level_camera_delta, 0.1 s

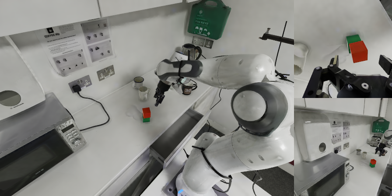R 50 616 643, -37 92 -10, -1 -11 -99, 87. Camera 770, 0 67 74, 100 1 0

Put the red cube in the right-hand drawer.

R469488480511482486500
